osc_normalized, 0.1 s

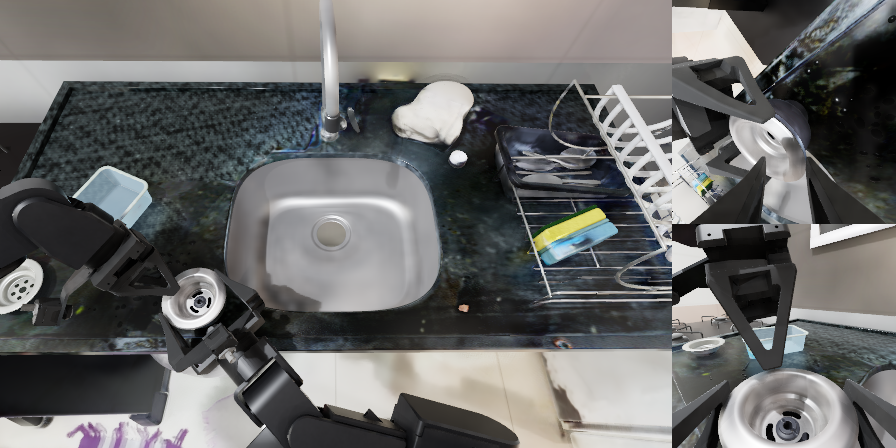R 373 246 68, 71 69 13, 70 -72 0, 87. L 389 282 84, -20 -49 -85, 57 65 -51, 31. Camera 235 54 553, 46 -2 -89, -1 -100 1

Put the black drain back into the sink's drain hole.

[0.000, 0.000, 0.000, 0.000, 0.000, 0.000, -0.55, -0.002, 0.021, -0.002, -0.031, 0.080, 0.175, 0.36]
